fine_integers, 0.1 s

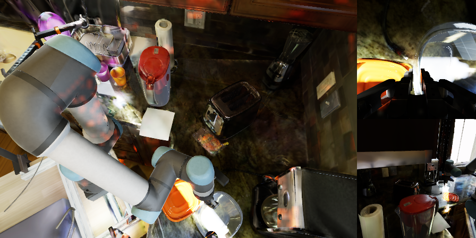R 343 -340 94, 4 -21 -98, 17 -96 21, 13. Camera 195 -385 962, 25 41 -88, 85 -53 0
34320,-34046,9417,29203,2503,354,1260

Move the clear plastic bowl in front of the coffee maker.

34312,-34026,8992,29218,2516,354,0
